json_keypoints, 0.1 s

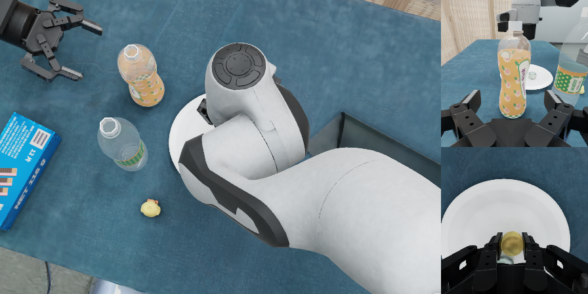R 504 54 39, -1 0 -100, -16 -99 0, 26. L 538 335 122, -1 -97 -25, -100 0 3, 85. Camera 262 -6 992, 21 7 -97, 32 -95 0
{"right": {"points": [504.6, 53.8, 159.5, 507.4, 77.0, 39.5, 499.9, 31.1, 39.4]}, "left": {"points": [539.0, 450.7, 151.7, 486.2, 334.4, 123.4, 590.7, 334.6, 120.3]}}

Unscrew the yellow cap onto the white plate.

{"right": {"points": [514.8, 64.8, 146.2, 516.0, 75.4, 26.2, 512.7, 55.5, 26.1]}, "left": {"points": [539.2, 450.4, 151.9, 486.1, 334.1, 123.5, 591.0, 334.3, 120.5]}}
